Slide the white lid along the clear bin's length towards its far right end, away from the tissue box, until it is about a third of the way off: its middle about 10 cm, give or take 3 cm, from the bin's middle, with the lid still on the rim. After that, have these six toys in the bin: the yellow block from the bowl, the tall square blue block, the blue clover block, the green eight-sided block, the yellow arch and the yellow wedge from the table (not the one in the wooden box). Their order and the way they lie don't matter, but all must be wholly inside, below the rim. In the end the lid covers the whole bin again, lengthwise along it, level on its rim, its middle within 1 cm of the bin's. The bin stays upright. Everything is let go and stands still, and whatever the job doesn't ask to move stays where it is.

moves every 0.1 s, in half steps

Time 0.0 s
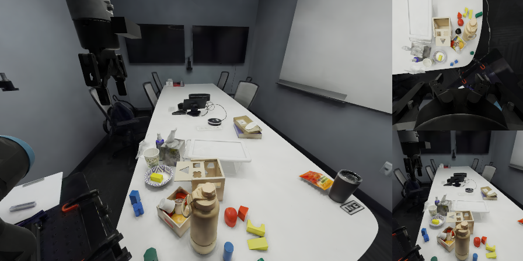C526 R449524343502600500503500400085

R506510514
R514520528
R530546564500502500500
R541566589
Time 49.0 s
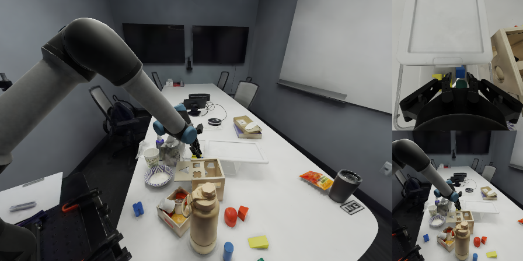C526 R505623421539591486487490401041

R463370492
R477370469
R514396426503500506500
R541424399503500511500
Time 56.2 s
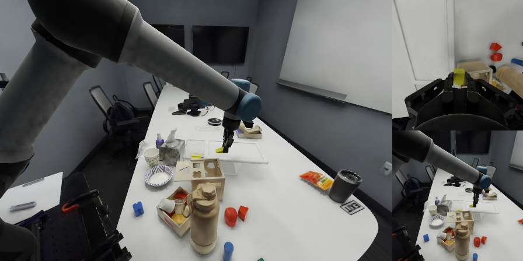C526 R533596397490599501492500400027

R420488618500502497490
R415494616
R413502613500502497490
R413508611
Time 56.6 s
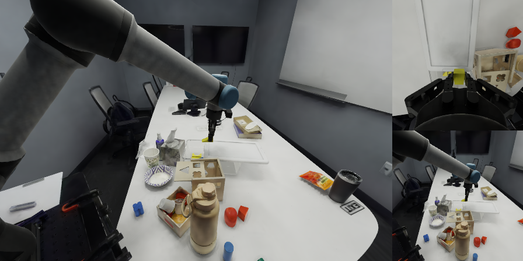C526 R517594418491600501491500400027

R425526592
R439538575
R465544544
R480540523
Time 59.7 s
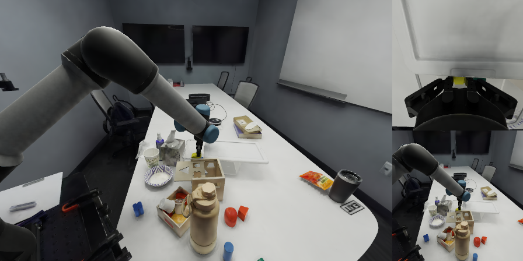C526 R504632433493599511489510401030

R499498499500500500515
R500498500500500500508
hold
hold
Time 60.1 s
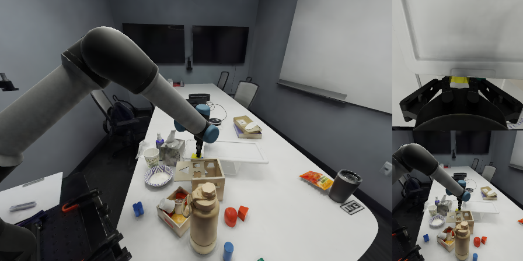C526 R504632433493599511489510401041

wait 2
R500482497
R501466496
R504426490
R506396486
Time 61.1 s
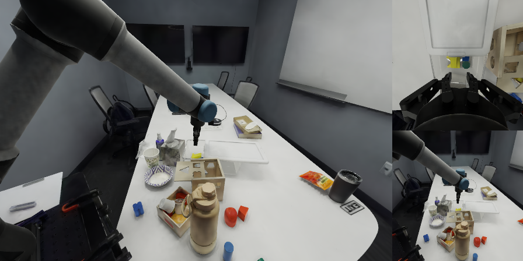C526 R498604422493599510492509401041

R418480390497478497505
R416496391499476496505
R413512391497472494507
R415514390496468493500
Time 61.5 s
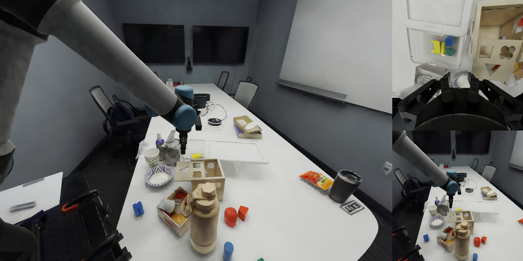C526 R482604401494600507509507401048

R415514390496466493500
R413514391497466494500
R413514391497468494500
R413514391497468494500
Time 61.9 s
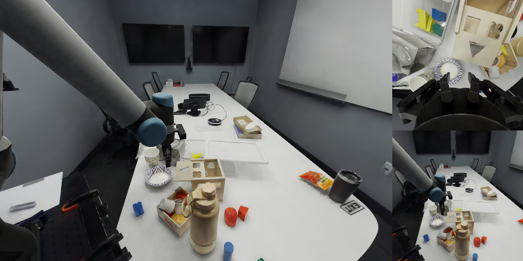C526 R465607381496600503530504405049

R413514391496470493507
R413514391494470494507
R415518393496476496508
R416522394497478497500
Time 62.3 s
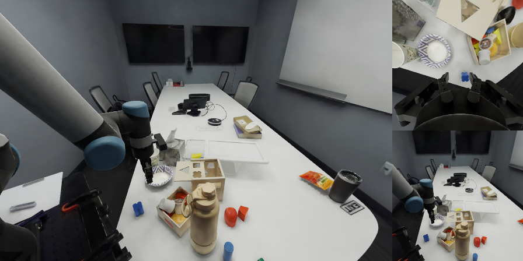C526 R448611361499600500547501412056

R432534412500486497500
R446542429500492497500
R470542462
R486534480
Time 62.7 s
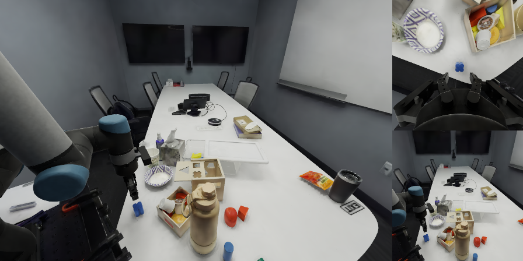C526 R439617350500600500551500414057

R499520496
R500508497
hold
hold
R501510499
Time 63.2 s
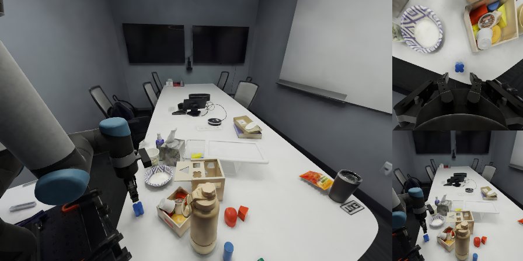C526 R439619350500600500551500414057

R501518499
R500540497
R500554497500502500500
R500564497
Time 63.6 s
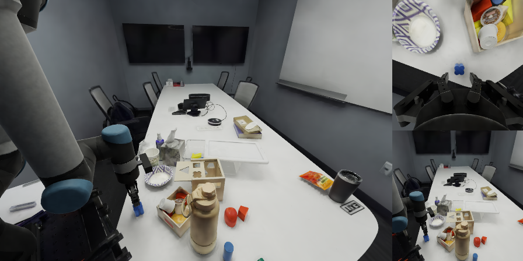C526 R439627350500600500551500414057

R500562497
R501554499
R501548499
R500534500
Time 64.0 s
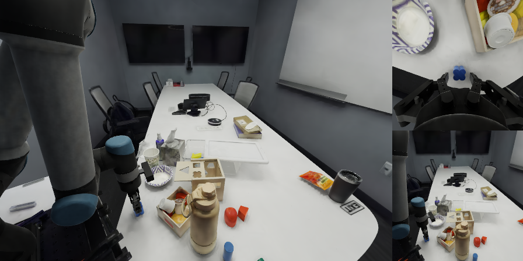C526 R439636349500600500551500414057

R500524500
R501510499
R503504500
R503498500500500500460
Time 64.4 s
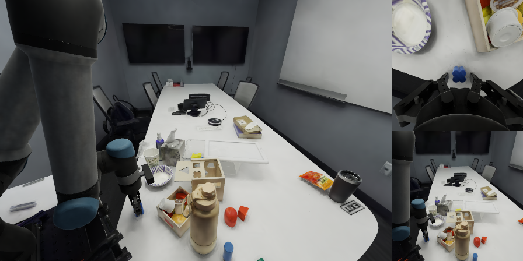C526 R439638349500600500551500414056

R501498501500500500460
R500496500500500500460
R500496500500500500460
R500492500500500500466
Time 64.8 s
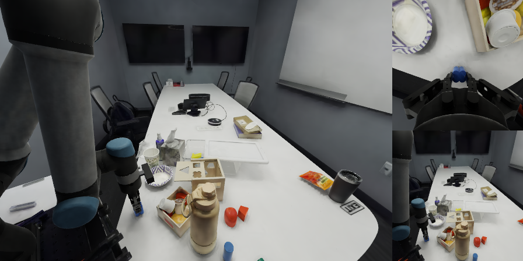C526 R439637349500600500551500414033

R500496500500500500466
R500498500500500500466
hold
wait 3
R500482500
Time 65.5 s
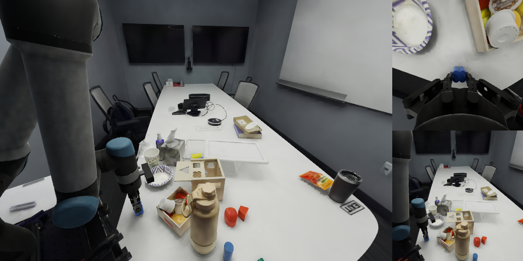C526 R439637349500600500551500414033

R500464500
R513424516500502500490
R523398528500504500490
R548388559499512499490
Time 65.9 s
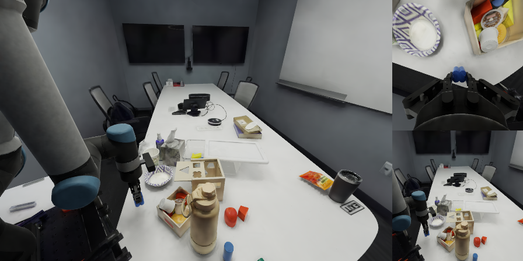C526 R442623353499600500549500413033

R562400579496518499490
R575412597496524499490
R575414600496526499490
R579426604496530499490
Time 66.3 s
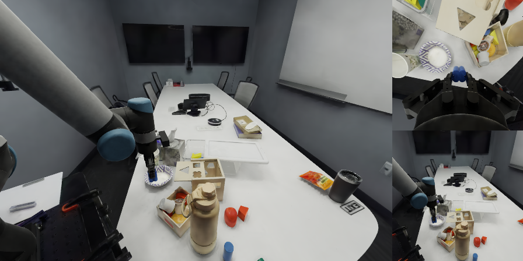C526 R455607370500600497535497406033

R581432606494532497490
R584448609494532497490
R585456613494532497490
R587474614494532500490
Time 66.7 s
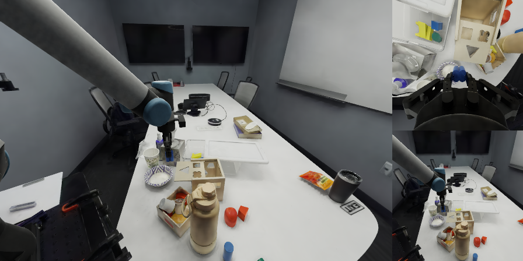C526 R471597390500600493515493401033

R588482616494532500490
R588498616494530500490
R588506616496526499490
R575516600496520499490
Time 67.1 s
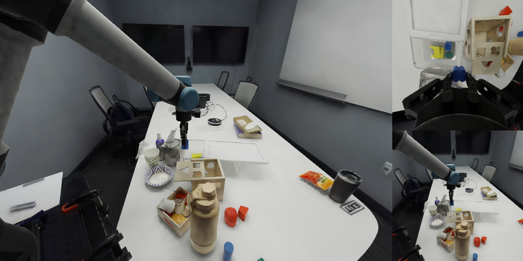C526 R487596411499600491497491400033

R564518586497516500490
R541516558497510500490
R528512540
R510508516
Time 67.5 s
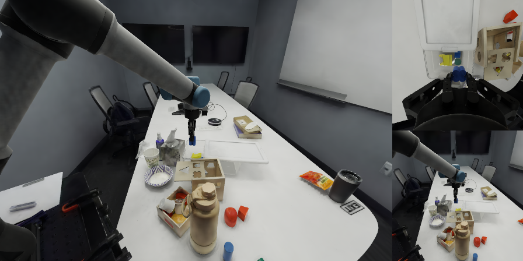C526 R495598422499599490491490401033

R504504507
hold
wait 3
R499516499
R499528499
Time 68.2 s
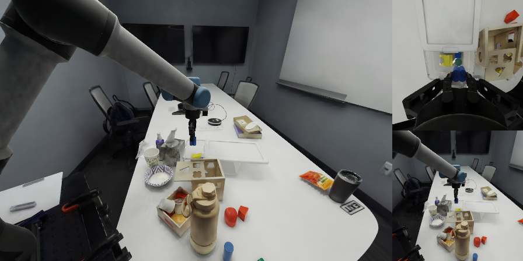C526 R495599422499599489491489401033

R499562493
R499586490
R499596487
R500588489
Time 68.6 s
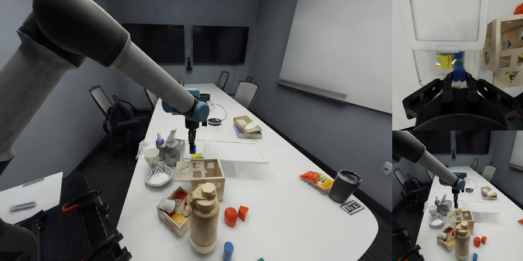C526 R495613421499599489491489401033

R500574489
R500564492
R500546492
R501536493
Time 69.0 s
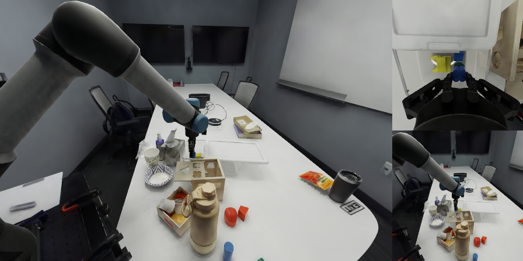C526 R495624420499599489491489401033

R501520493
R503510494
R501502496500500500515
R501500496500500500515
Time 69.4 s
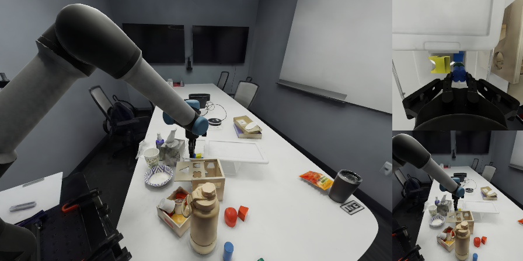C526 R495625420499599489491489401036

R501500499500500500515
R501498499500502500509
hold
hold
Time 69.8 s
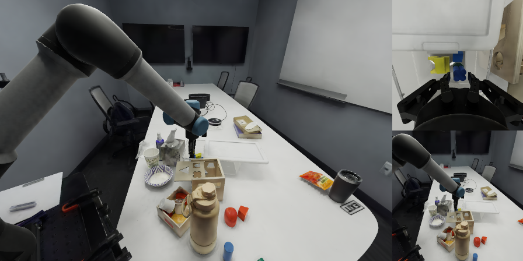C526 R495626419499599489490489401048

hold
hold
R500482503
R501464504
R509422508
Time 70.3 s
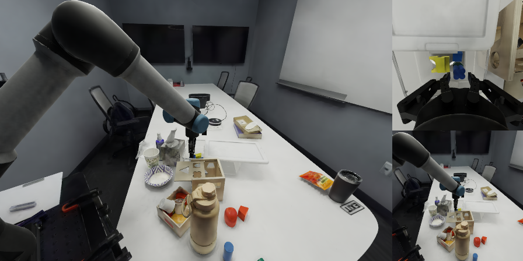C526 R495622419499599489490489401048

R516392513
R554392514503498497500
R588414511
R624454505506498492511
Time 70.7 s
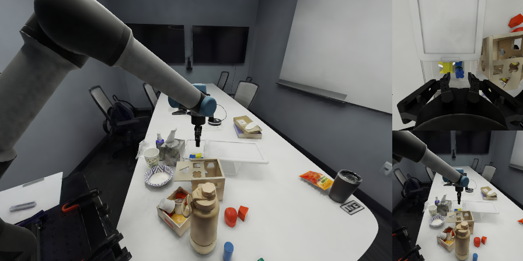C526 R506605421500600490491490401049

R637482501507500490511
R648504498508500486517
R648506498510500484507
R648508498510498484512
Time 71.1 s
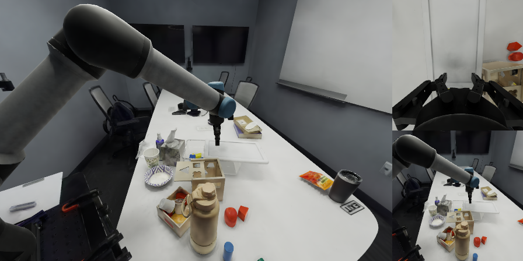C526 R533603421509600496490497401066

R647508497511498486506
R646510498510498487512
R646510498510498487507
R627510500508498489511
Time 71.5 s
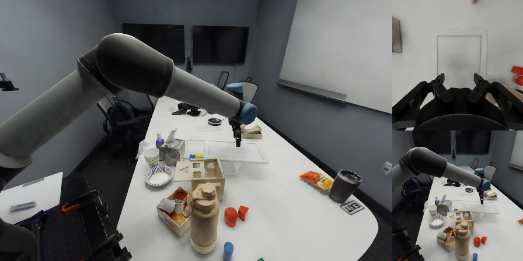C526 R560604421518598503492504400079

R609508498506500492505
R569508498503500494505
R547508498
R517508500
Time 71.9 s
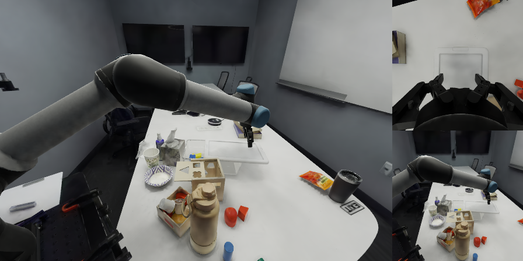C526 R572604421521598505492507401084

R508506500
R500506500
R499506501
R499504501
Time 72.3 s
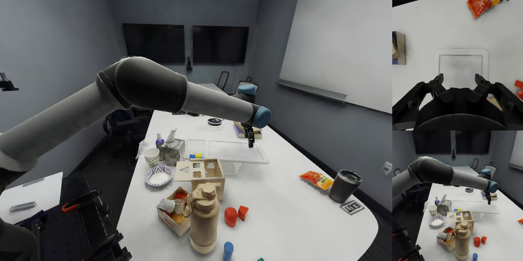C526 R573605421521598505492506401084

hold
hold
R514504500500500497500
R528504500501500493500
R569506496503498477500
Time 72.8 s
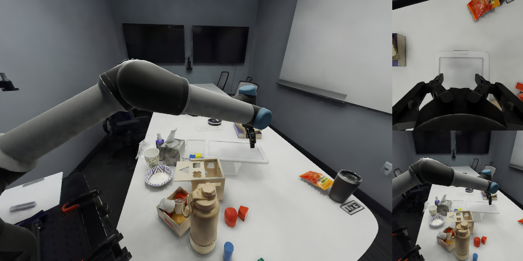C526 R577605421524597505493507401084

R599506491504496465500
R626508487507496453500
R630510488507496450500
R606530490506496463500
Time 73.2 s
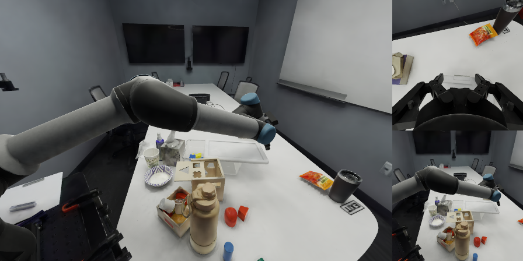C526 R598607419550586510498513401084

R579552491503498477500
R538570493501500493500
R517574497
R482556499499500504500
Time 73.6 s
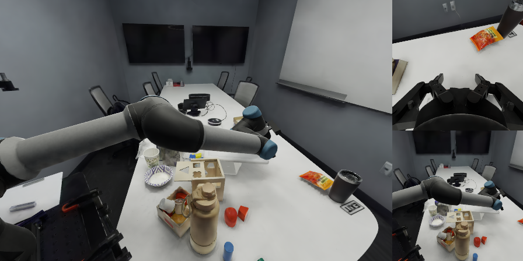C526 R605619418555583511499514401084

R465536501497500508500
R436514504496502524500
R421502509494504534500
R411494510494506542500
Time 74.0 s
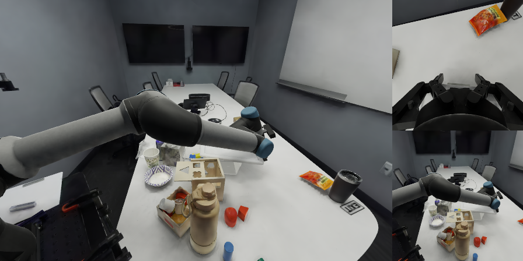C526 R593624419540591507496510401084

R410492512493504544500
R414490510494504537500
R415490512494502531500
R429486511496502524500
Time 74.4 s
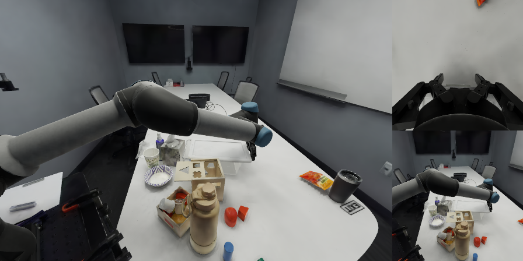C526 R577625420517598503492504400084

R441484511496502524500
R458482509497502517500
R467482507500500511500
R483484506
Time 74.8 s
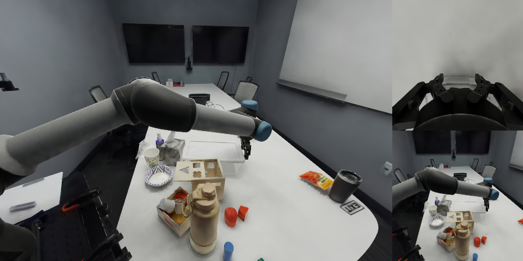C526 R569625420506600501491501400084

R493486504
R501488504
R501488504
R501488504
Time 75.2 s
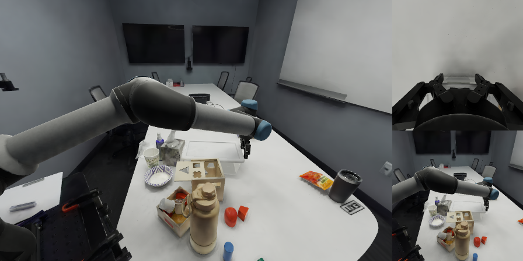C526 R569624421506600501491502400084

R500492503
R499496501
hold
R503482500
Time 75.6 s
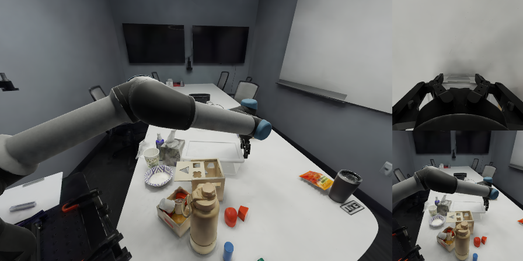C526 R569623421506600501491502400084

R507464501
R499426501499500501500
R489398500
R445392504500500503500
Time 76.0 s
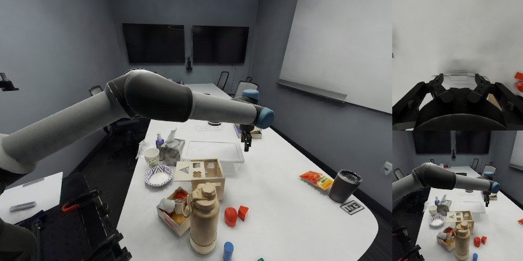C526 R567610421505600501491501400084

R410406509
R377422513499502504500
R374426513
R370432514499500504500
